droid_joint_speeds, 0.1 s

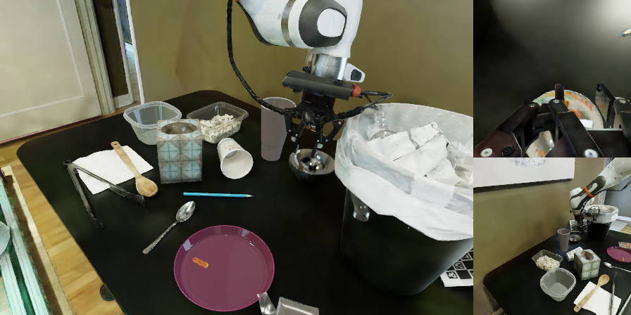R joints -10 46 -3 -83 -6 119 -31, 647 -169 126, -21 -9 -97, -38 92 0, 38. Camera 119 -501 492, 57 61 -55, 75 -66 4

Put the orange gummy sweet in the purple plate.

[0.00, 0.33, 0.02, 0.53, 0.00, -0.23, -0.01, 0.57]
